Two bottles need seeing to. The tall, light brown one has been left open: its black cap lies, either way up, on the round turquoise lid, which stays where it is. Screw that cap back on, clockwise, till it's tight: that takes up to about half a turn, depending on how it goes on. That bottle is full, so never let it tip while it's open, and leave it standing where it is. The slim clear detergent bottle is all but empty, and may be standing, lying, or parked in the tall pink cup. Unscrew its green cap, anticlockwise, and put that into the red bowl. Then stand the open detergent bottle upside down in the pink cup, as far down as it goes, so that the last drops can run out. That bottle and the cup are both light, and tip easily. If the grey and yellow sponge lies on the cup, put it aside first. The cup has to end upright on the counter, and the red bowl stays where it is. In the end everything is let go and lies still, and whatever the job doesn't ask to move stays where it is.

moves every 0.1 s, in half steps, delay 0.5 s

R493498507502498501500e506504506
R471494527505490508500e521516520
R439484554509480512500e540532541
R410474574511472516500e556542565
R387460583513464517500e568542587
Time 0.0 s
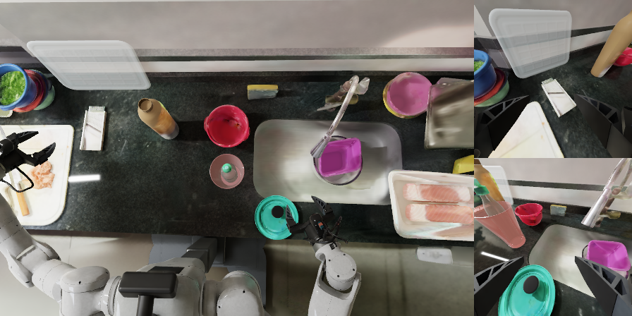C580 R557748257472557577594501533089e546717135 L331748317545558568585497447090e340738210

R371450583509458515500e575532607
R360442574508452510500e576516625
R360438559506450501500e571496633
R369440541503454492500e560472631
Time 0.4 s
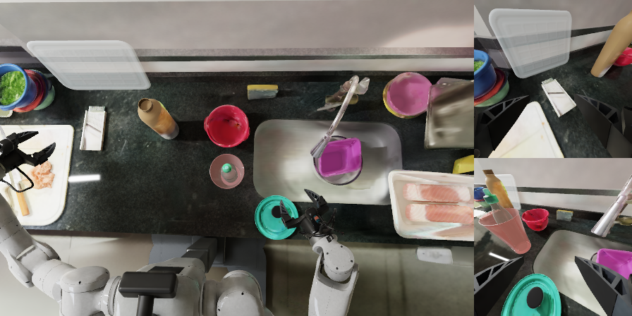C580 R548746264462552576591505542089e551721141 L331748317545558568585497447090e340738210

R384446524501458484500e549448622
R405456512499464478500e537430608
R430466506497472475500e525418589
R452476501495480474500e514416568
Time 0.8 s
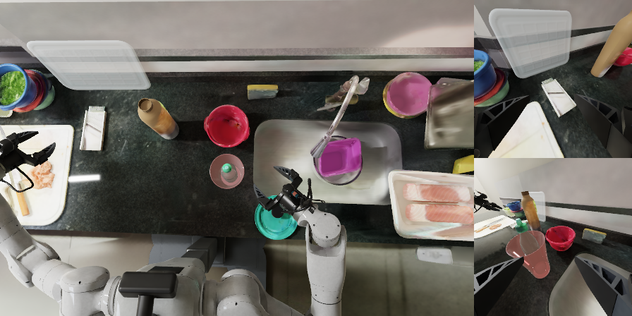C580 R522735279436543564573509567089e565725162 L331748317545558568585497447090e340738210

R471482501497488475500e507424546
R486488500498494480500e501442529
R494492501500496488500e499466516
Re499486506
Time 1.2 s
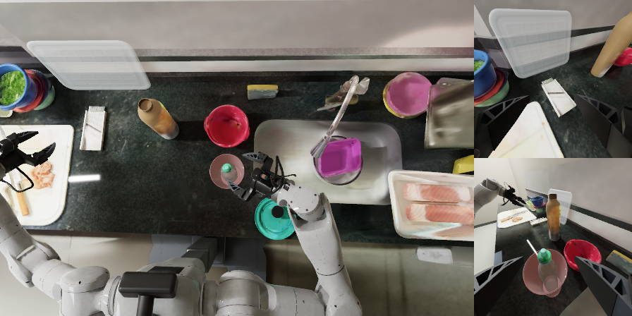C580 R500725284426550544553503585089e574716185 L331748317545558568585497447090e340738210

hold
hold
hold
hold
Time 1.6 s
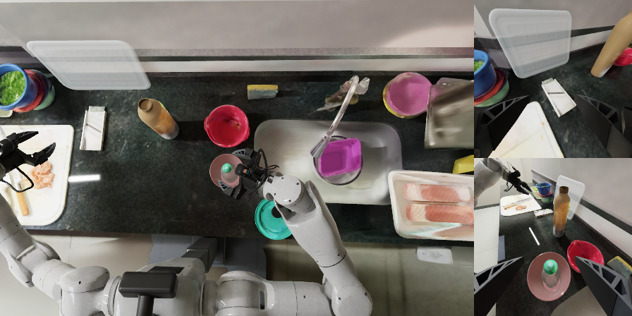C580 R495721284431562537545497589089e576703194 L331748317545558568585497447090e340738210

R499506502498500499465
R497512501498500499465
R496520502498500499478
R494528501498500499495
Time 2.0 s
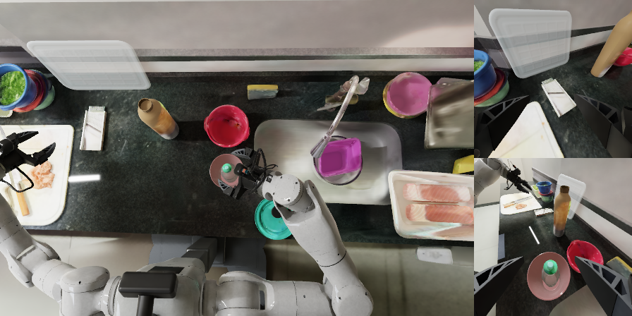C580 R495721284431563537545497589089e576702195 L331748317545558568585497447090e340738210

R494524501
R494524501
R494528501497500501500
R496526500
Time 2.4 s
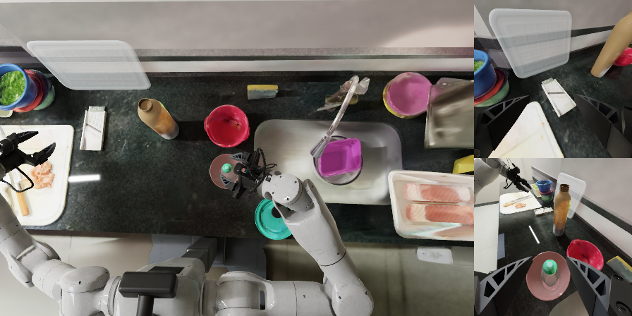C580 R495723284432563537545497589058e576701195 L331748317545558568585497447090e340738210

R494526501497500498500
R493528500
R494524499
R496518500
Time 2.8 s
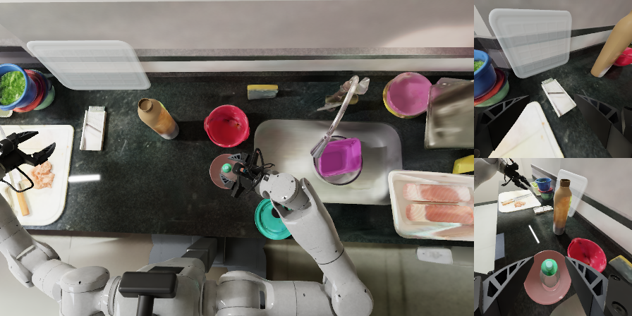C580 R494727285432564536545497589055e576701195 L331748317545558568585497447090e340738210

R497516501498500499500
R498510499498500499463
R498504499498500499463
R498502499500500500476
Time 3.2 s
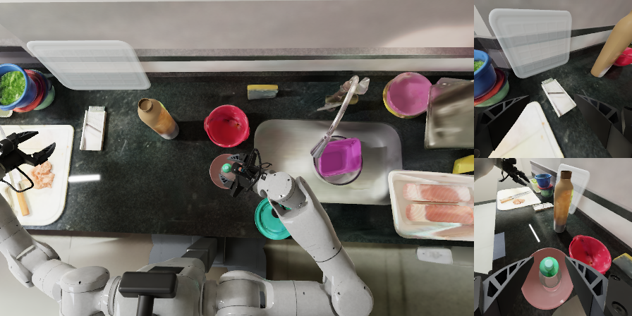C580 R493732285433565535545498589055e575701196 L331748317545558568585497447090e340738210

R498502499500500500488
R500502500499500502488
R500502500499500502488
R500482500
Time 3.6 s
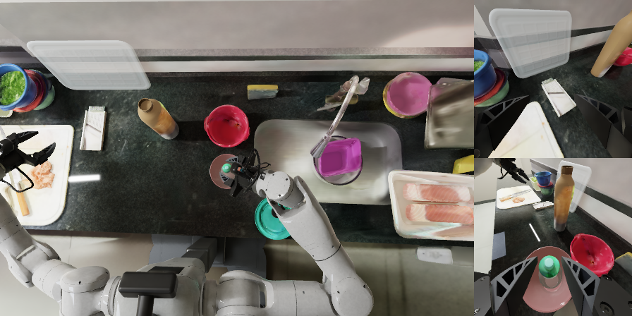C580 R493734285433565535545499589036e575701196 L331748317545558568585497447090e340738210

R498464499
R501422503
R501396503
R501378506
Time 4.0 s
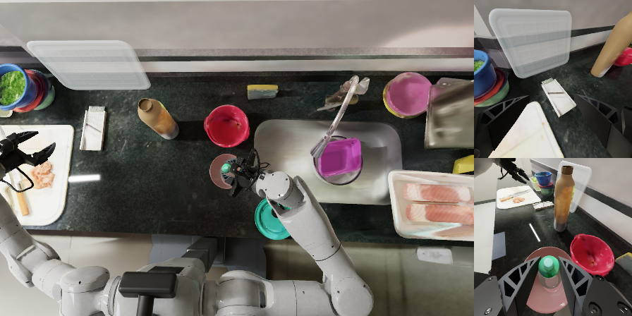C580 R492734285433565535545499589030e575700196 L331748317545558568585497447090e340738210

R500378504
R501378506
R501378503
R501380503e476420504
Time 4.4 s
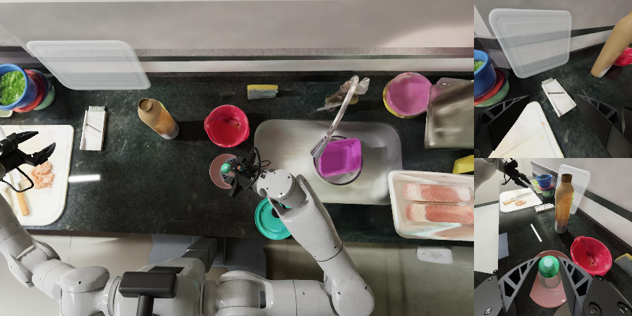C580 R492725285432566534545501589030e575697198 L331748317545558568585497447090e340738210

R500382504e469414500
R503412507
R502438504
R502468501
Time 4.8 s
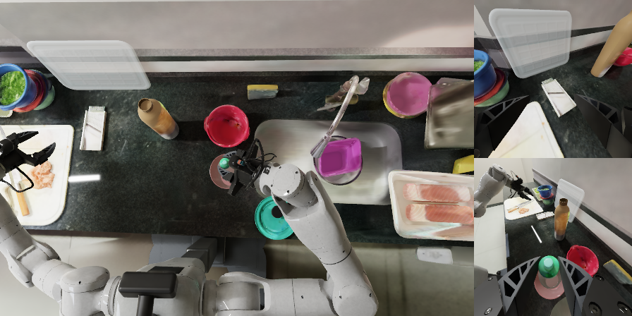C580 R492702285432566534545501589030e573686201 L331748317545558568585497447090e340738210

R500484500e493484496
R500496500e496490495
hold
hold
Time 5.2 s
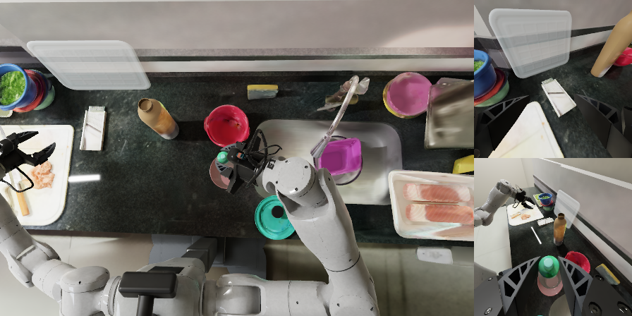C580 R492682285433565534545500589030e569673201 L331748317545558568585497447090e340738210

R500496500
hold
R492496502e499496502
R475494506504494505490e496496507
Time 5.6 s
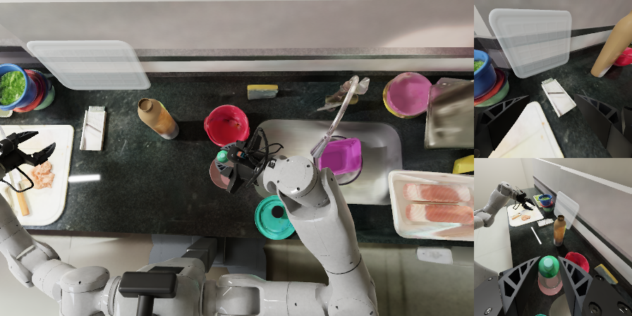C580 R492679285433565534545500589030e567671201 L331748317545558568585497447090e340738210

R453492511508488510490e496496514
R432490514511486516490e495496520
R413482515513486525490e493496526
R402474517511488532490e491496530
R399464520506490539490e490496536
R401458523503494544490e489500540
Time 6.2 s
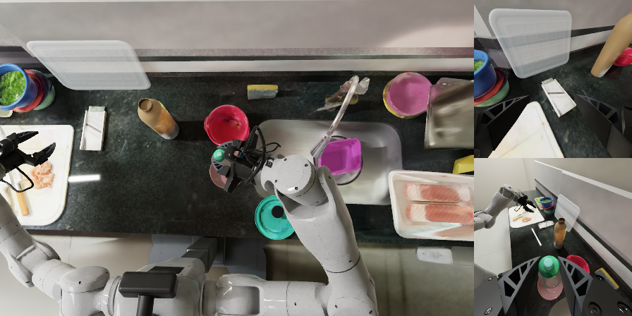C580 R489678286430562534543498590030e567670202 L331748317545558568585497447090e340738210

R409454529499502547490e489502540
R423456533494508548490e489504538
R440460533488510546490e490506536
R458470537485512540490e491508534
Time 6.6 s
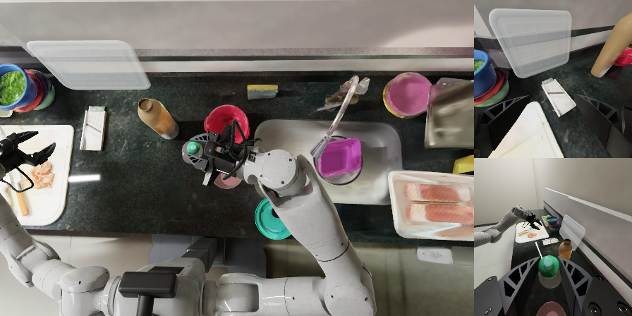C580 R471672290416543533535498594030e565669207 L331748317545558568585497447090e340738210

R471480536484512533490e491508530
R480490528485510524490e494506522
R488498516489506514490e495504511
R495500504497502505490e498500503
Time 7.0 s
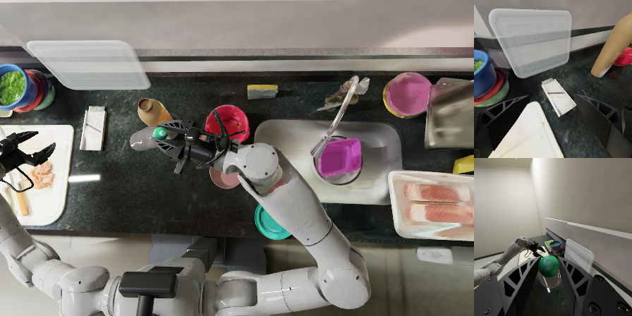C580 R454661297407511536537512592030e563670215 L331748317545558568585497447090e340738210

hold
hold
hold
hold
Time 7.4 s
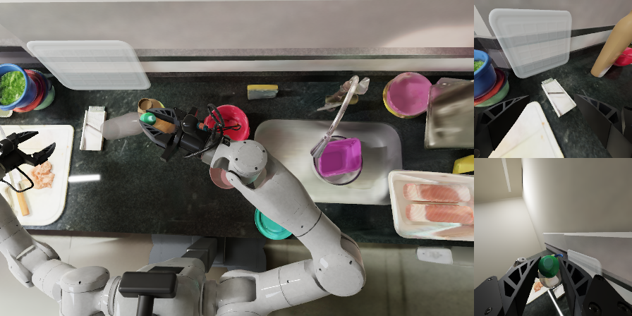C580 R449657304410496543540529587030e562671220 L331748317545558568585497447090e340738210

L507498504503502502500e500502500
L529488513514512508500e502504497
L562476525527522517500e504508493
L598462532538532521500e506512490
L634446531549538519500e507514488
L662426523558542512500e508516486
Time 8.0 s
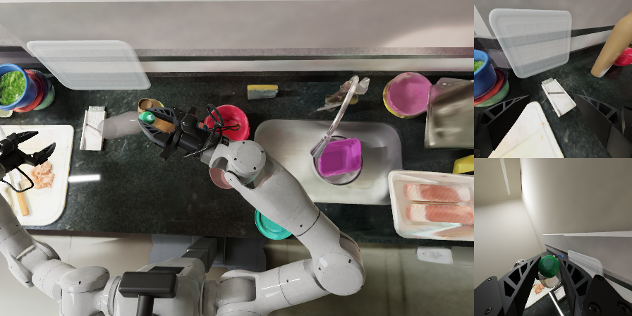C580 R449657305410494544540531586030e561671220 L331748317545557569585497447090e340738209

L683412500562544503500e508518484
L691396477565544491500e509518482
L683388451561540481500e509518482
L660392432552536473500e509516482
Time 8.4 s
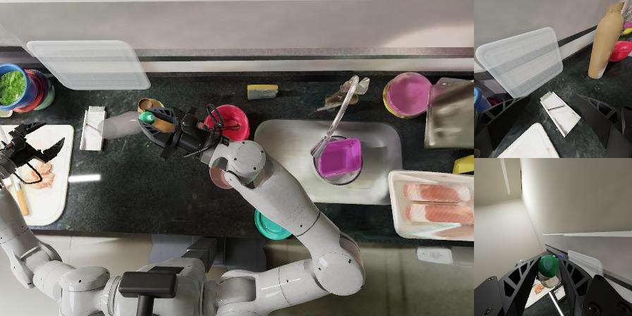C580 R449657305410494544540531586030e561671220 L346740323551546573573522435090e341740208

L627402424543532472500e508512484
L588424434531524477500e506510487
L550454458517514484500e503506492
L520484482505504491500e501504494
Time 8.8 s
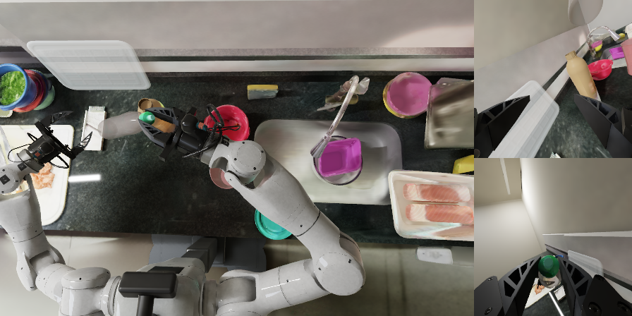C580 R449657305410494544540531586030e561671220 L382718322572511568554553435090e343743205

L505498496
hold
hold
hold
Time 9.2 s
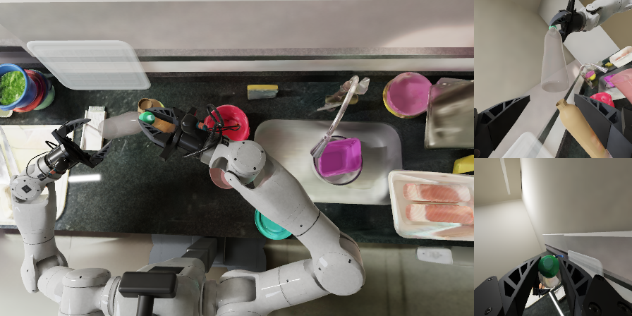C580 R449657305410494544540531586030e561671220 L405699309583480551551562441090e344745203

L504496500
L509494501
L518490504
L525486506
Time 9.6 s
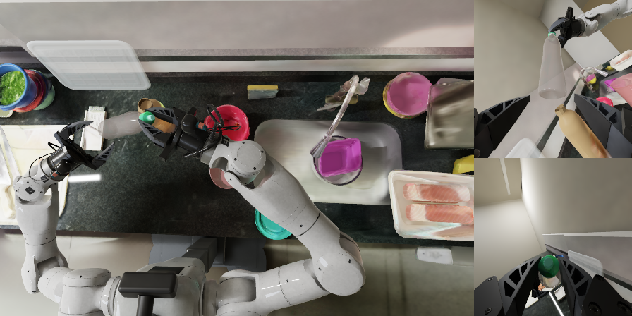C580 R449657305410494544540531586030e561671220 L407698308583477550552562441090e344745202

L529484506
L531482507
L529482506
L527482505
L521486504
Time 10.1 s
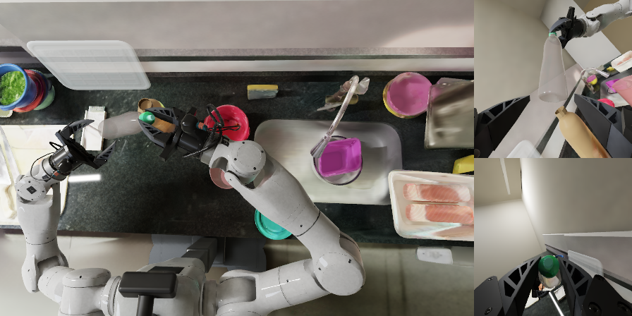C580 R449657305410494544540531586030e561671220 L409697308583477551553561441090e344745203

L517490503
L508496503501500503460
L502498501501500503460
L500500500500500500466
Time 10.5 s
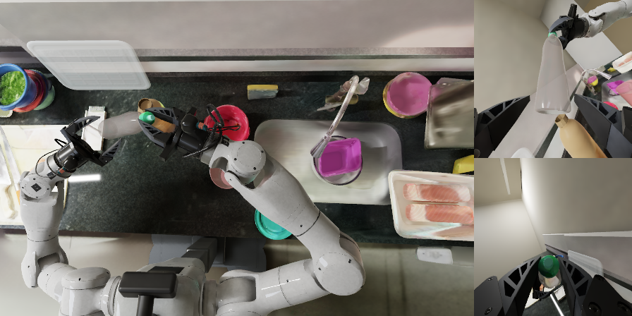C580 R449657305410494544540531586030e561671220 L415694310583477550553561441090e344744206

L502500501500500500485
L502500501500500500487
L500500500500500500487
L500502500500500500487
